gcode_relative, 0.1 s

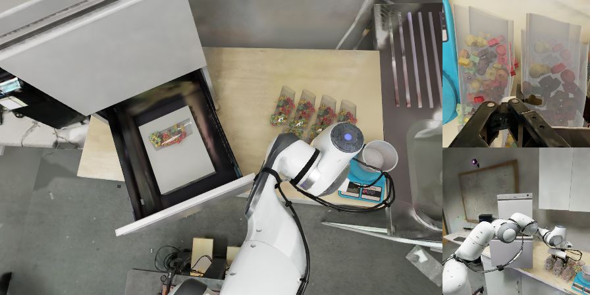R 619 -424 90, 8 -3 -100, 25 97 -1, 60. Camera 438 -208 952, 24 12 -96, 3 -99 -11

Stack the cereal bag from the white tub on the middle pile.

G4 P0
